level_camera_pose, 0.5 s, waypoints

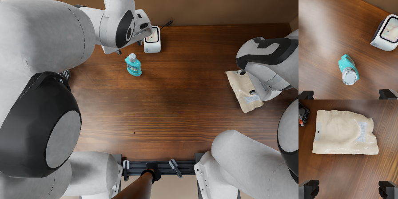R 396 713 312, -14 99 -4, 28 0 -96, 78. L -90 655 445, 1 100 -1, 89 -1 46, 77. Camera 896, -1 95 32, 100 1 0
R599678328486599496528500404078 L478664361501600499589499546077

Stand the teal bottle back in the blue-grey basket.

L479667361499600499589501545078
